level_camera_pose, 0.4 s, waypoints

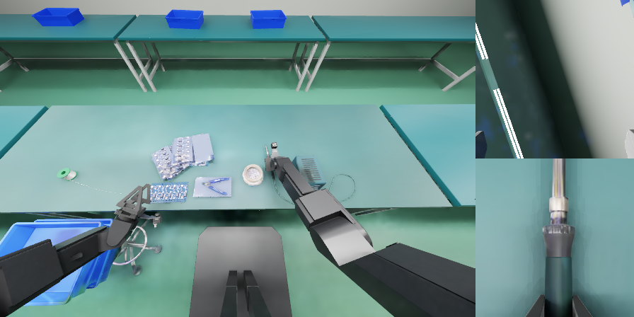R 187 686 365, -5 87 49, 99 0 10, 17. L -343 503 163, 35 -28 89, -31 87 39, 89. Base. Camera 702, 1 87 50, 100 -1 0
R547672341495587549599500510017 L414626291535472589469587539089 B500500500

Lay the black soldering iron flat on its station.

R547671342495587549600500510000 L414626291535472590469587539090
